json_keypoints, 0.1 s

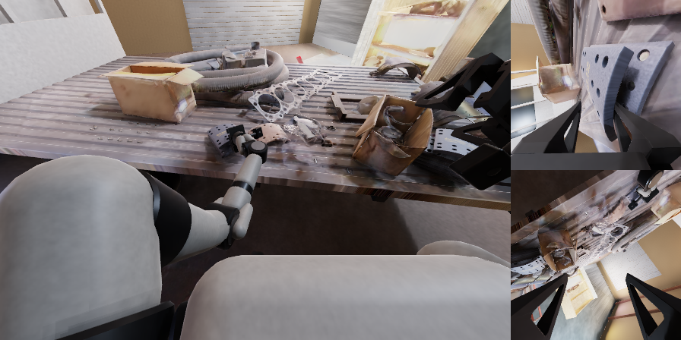R 331 -255 391, 80 8 -60, 27 84 47, 89. L 716 163 80, 78 42 -46, -40 -22 -89, 48. Base. Camera 65 61 536, 70 0 -72, 0 -100 0
{"right": {"points": [235.3, -265.1, 462.8, 316.3, -301.2, 365.2, 345.8, -209.6, 416.9]}, "left": {"points": [622.3, 112.1, 134.2, 702.9, 155.0, 49.2, 730.1, 170.2, 110.1]}, "base": [0.0, 0.0, 0.000]}

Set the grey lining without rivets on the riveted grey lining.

{"right": {"points": [245.9, -275.0, 448.8, 333.6, -300.1, 353.6, 354.7, -210.2, 411.9]}, "left": {"points": [634.3, 119.0, 145.4, 698.3, 152.0, 42.1, 738.9, 174.9, 102.9]}}
